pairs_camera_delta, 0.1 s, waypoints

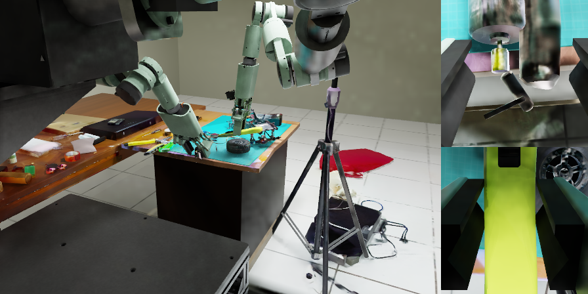R 56 -55 1105, -13 93 34, 32 -29 90, 24. L -67 14 1098, 28 59 76, 87 17 -46, 46. Camera 422, 0 -94 -35

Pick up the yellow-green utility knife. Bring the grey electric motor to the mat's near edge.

R: position x=+2 y=-9 z=-3 rotation rx=-0.1 ry=-0.4 rz=+0.0 grip=-24 | L: position x=+0 y=-2 z=-1 rotation rx=-0.2 ry=-0.8 rz=-0.2 grip=+2
